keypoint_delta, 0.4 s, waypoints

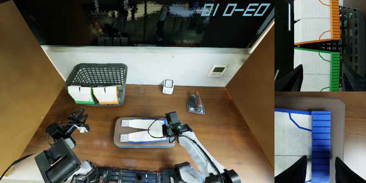R 193 767 311, 0 91 40, 100 0 -1, 43. L -354 661 382, 47 3 88, 1 100 -4, 58. Camera 862, -1 76 65, 100 2 0

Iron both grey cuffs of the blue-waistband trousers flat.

R499487500496500500505500500 L500500500500496500500505500
